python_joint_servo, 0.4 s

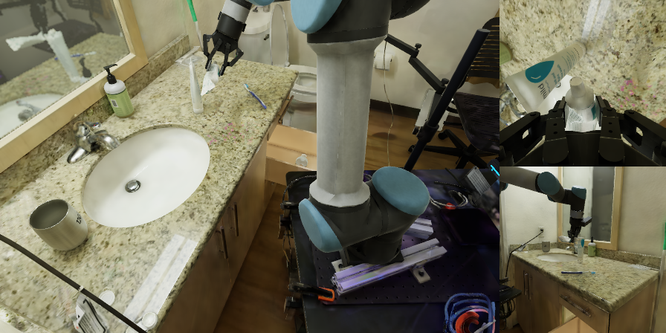R joints -252 -69 84 -95 -61 18, 482 422 175, -30 41 -86, -11 -91 -39, 32. Camera -353 322 618, 67 -1 -74, -1 -100 0
arm.servo_j([-4.398, -1.207, 1.470, -1.654, -1.071, 0.315])
arm.gripper.move(0.032)

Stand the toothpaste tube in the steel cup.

arm.servo_j([-4.444, -1.536, 1.795, -1.757, -0.805, 0.039])
arm.gripper.move(0.000)
